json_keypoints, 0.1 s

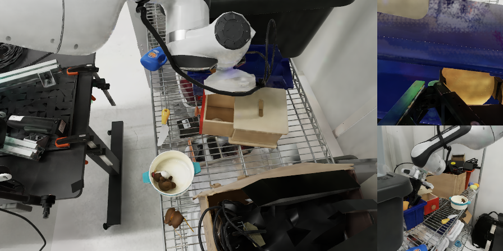R 770 99 90, 7 49 -87, -100 0 -8, 55. Camera 640 -427 713, 2 45 -89, 100 -7 -1
{"arm": {"points": [761.3, 40.4, 194.4, 807.4, 99.5, 93.5, 732.6, 99.3, 87.2]}}

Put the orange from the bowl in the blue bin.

{"arm": {"points": [770.1, 45.4, 191.1, 797.2, 104.9, 89.0, 762.8, 103.9, 85.2]}}
